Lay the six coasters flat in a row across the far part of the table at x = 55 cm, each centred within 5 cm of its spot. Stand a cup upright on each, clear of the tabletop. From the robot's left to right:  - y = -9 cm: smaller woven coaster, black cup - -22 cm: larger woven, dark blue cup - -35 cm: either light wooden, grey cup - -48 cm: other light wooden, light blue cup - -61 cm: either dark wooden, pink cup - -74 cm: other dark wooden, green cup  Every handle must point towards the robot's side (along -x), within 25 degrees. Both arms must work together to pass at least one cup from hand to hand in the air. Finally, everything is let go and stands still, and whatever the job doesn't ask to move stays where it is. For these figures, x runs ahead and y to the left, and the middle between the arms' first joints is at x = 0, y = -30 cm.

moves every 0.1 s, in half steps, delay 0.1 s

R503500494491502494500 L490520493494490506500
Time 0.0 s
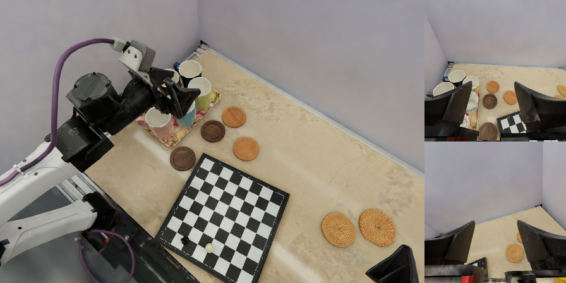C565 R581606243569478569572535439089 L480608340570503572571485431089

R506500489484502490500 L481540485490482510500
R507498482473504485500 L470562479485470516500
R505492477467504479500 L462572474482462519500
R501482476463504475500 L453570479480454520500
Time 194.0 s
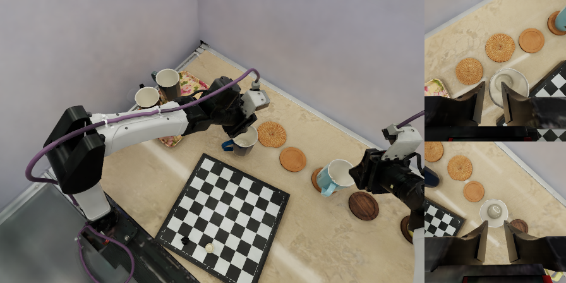C565 R590647298498569573600499504033 L522664340572563528535502406034

L511522511506500491500
L510514510507500493500
L509506508506500494500
L507496507506500494500
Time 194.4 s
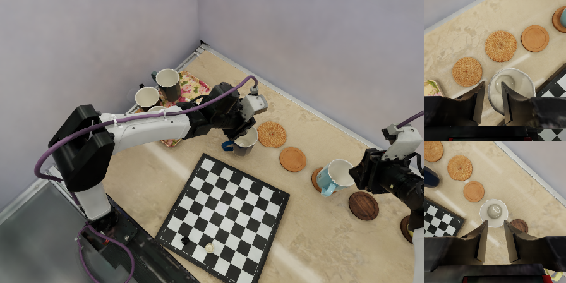C565 R590647298498569573600499504033 L523668340572562529535502406034

L507492507506500494500
L506494506504500496500
L504496504
L503496503
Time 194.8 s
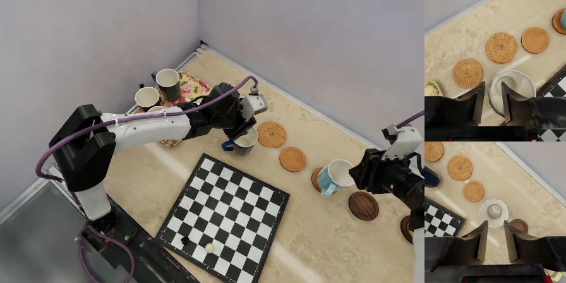C565 R590647298498569573600499504033 L523668341573561530535503407034

hold
L501500501501500499466
L500498500501500499466
L500500500500500500479
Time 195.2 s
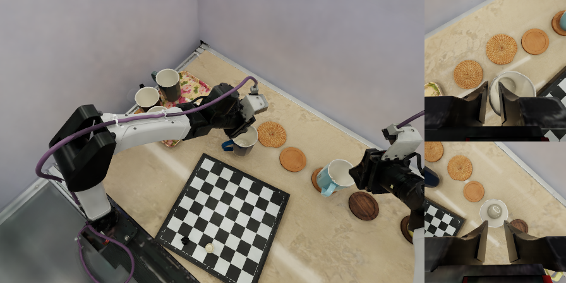C565 R590647298498569573600499504033 L524667341574560530536503407010

L499500499500500500491
L499500499500500500491
L499500499500500500491
L501472501501500499491
L506444503504500496491
L509412506506500494491
L513380507506498491491
L531344517506486489491
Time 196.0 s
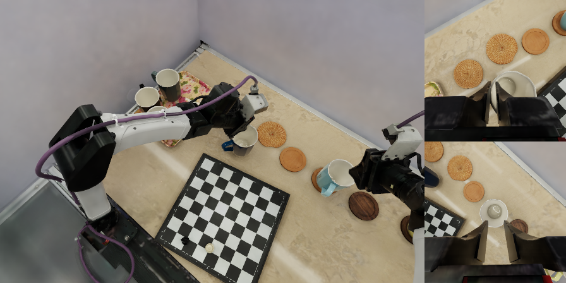C565 R590647298498569573600499504033 L523667341572563530536503407010

L537348517507486484491
L551328525508474480491
L565356522504466482491
L577376522500456486491
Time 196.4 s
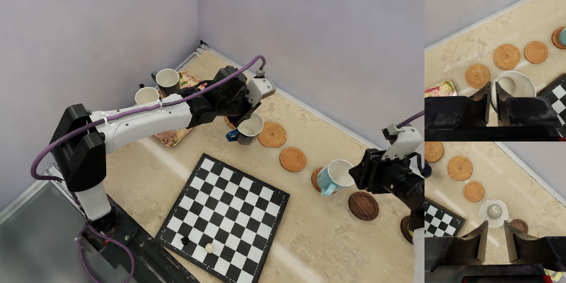C565 R590647298498569573600499504033 L527651346569561539546505411010

L567412518500464486491
L560458522496458490491
L554484528494454492491
L557498533497452492491
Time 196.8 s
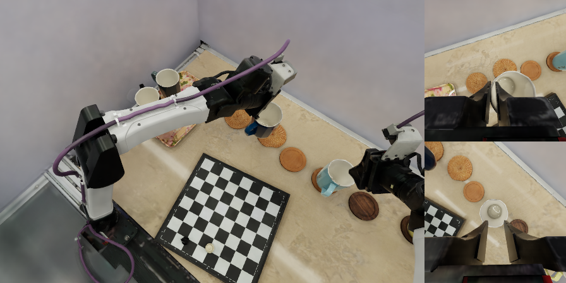C565 R590647298498569573600499504033 L537647349562561549560504420010

L557500528500458489491
L541498515501464487491
L536482512503470486491
L531458514505476483491
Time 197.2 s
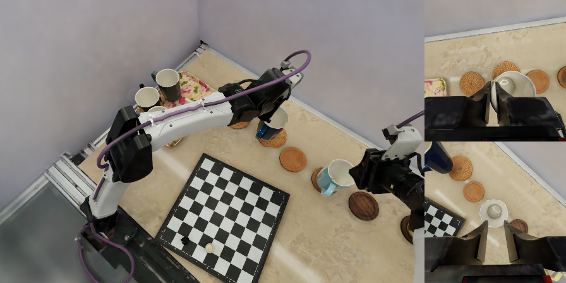C565 R590647298498569573600499504033 L542659352550565556572505430010

L530450512507482482491
L527448510508488480491
L526452505507490482491
L527458504508492483491
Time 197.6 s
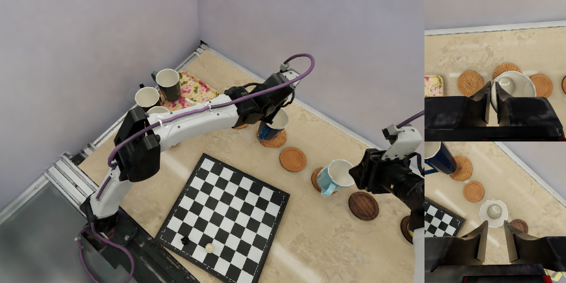C565 R590647298498569573600499504033 L542660353547565559575505435010

L527464504508494483491
L528468502507494484491
L528472502507494484491
L527474501507494484491
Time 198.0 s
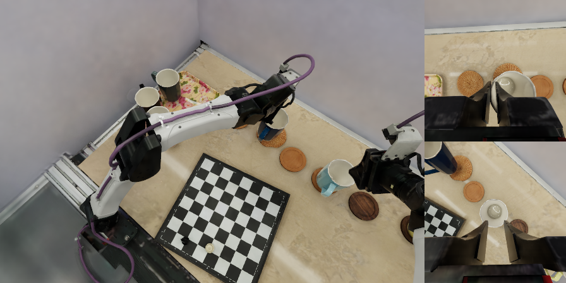C565 R590647298498569573600499504033 L542661353546566560576505436010

L527470501507496484491
L527464501508496483491
L527458501508496483491
L527458501508496483491
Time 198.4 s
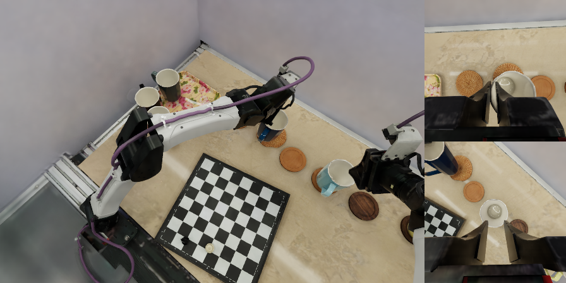C565 R590647298498569573600499504033 L542663353546566560577505436010

L527458501507496484491
L524460501507496484491
L518464501504498487491
L513468504504498490491
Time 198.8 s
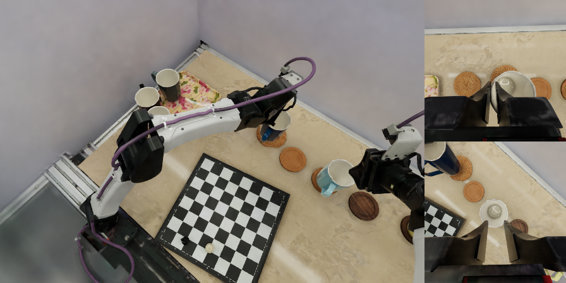C565 R590647298498569573600499504033 L545661352548563561577503437010

L507472507504498493491
L504474507503498494491
L503476506
L501480504
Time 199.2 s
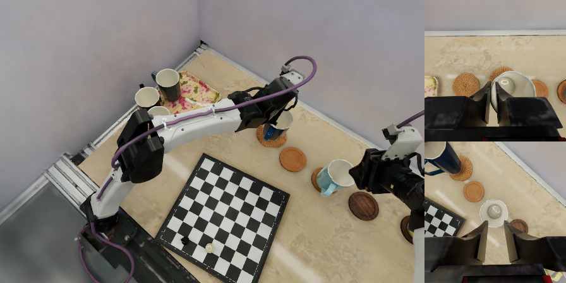C565 R590647298498569573600499504033 L546659353549561563578502438010

L499488501
L497494500
L497494500
L497494500
L497494500
L497494500
L497494500
L497494500
L497494500
L497494500
L497494500
L497494500
L499496499
L499508499
L499522499
L499534499
L499548499
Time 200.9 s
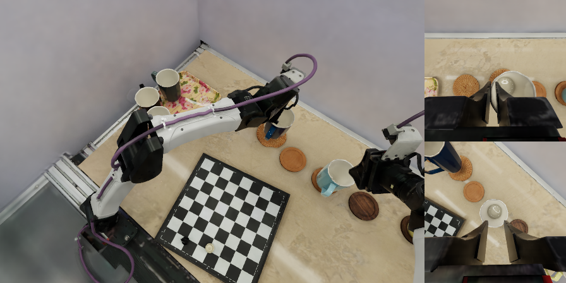C565 R590647298498569573600499504033 L546659353549560563578501438010

L499556499
L499558499
L501546499
L503536500
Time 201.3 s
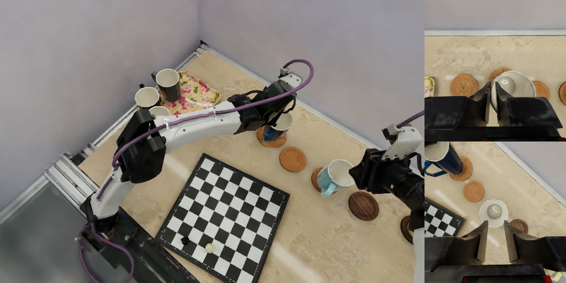C565 R590647298498569573600499504033 L546663353549560563578501438010

L500532500
L499532499
L497530497500502503526
L497530497499502504526
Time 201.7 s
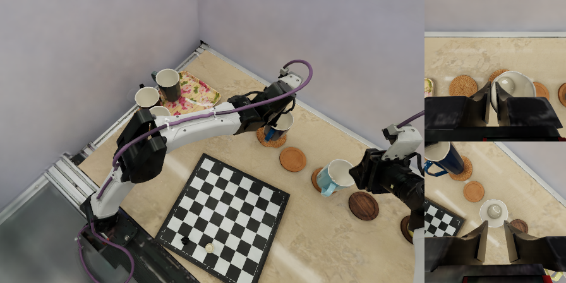C565 R590647298498569573600499504033 L547663353550559563578501438011

L494496497499502504523
L487474493496502510500
L472448492494500511500
L455430489492498514500
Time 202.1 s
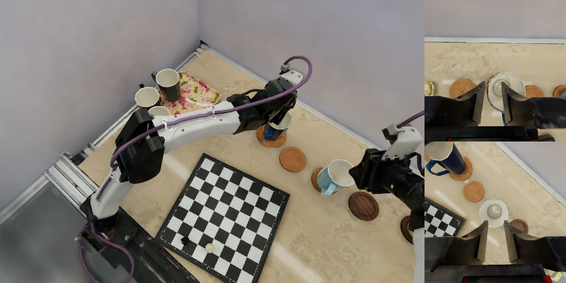C565 R590647298498569573600499504033 L549655355553554565578498438034

L414440485487494519500
L385456483485490521500
L368492486482488524500
L366530489481488529500
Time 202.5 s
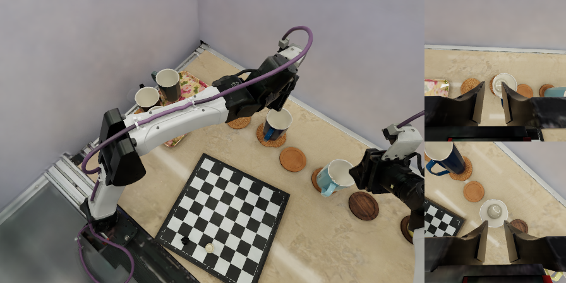C565 R590647298498569573600499504033 L539633353554550568580494440034

L375564487478488531500
L384592484476490533500
L387602484476490533500
L385600483476490530500
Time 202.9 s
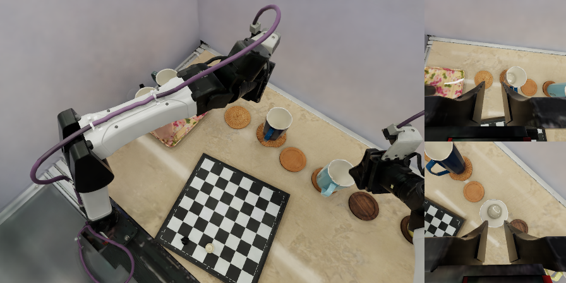C565 R590647298498569573600499504033 L522630353548554569584495446034

L388592486478490526500
L390590484479490524500
L392594484479490521500
L398598484479490521500
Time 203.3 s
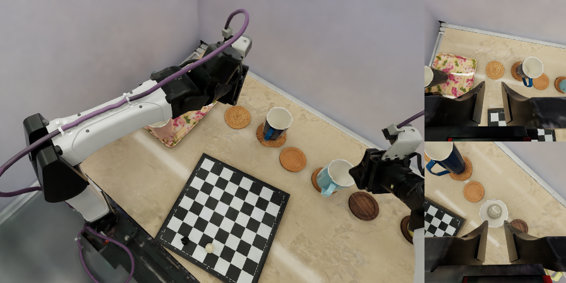C565 R590647298498569573600499504033 L506633353541558571588496452034

L402600486479492519500
L407596487480492517500
L405596486479492516500
L405590486480492514500
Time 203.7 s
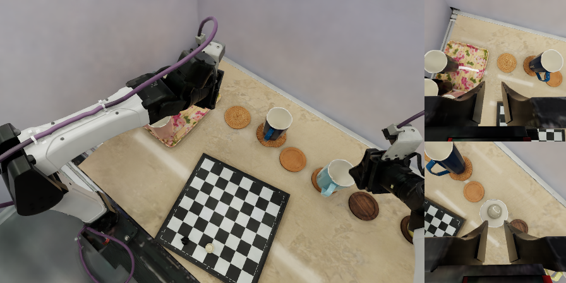C565 R590647298498569573600499504033 L491638353534560572591497459034

L405590486480494514500
L405590483479494516500
L414588483479496516500
L425586482478498517500
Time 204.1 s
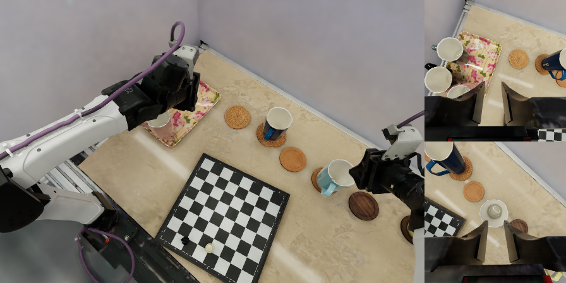C565 R590647298498569573600499504033 L477640353529561573594495467034

L438584481478502517500
L455582481478504517500
L460582478478504517500
L464582479478506517500
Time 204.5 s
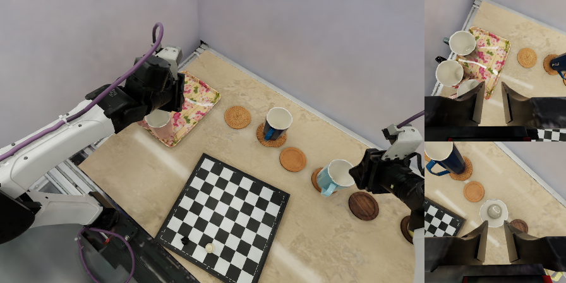C565 R590647298498569573600499504033 L470642353527562574595494470034

L464582479478504517500
L466580481479504516500
L470578479479506516500
L473578479479506516500
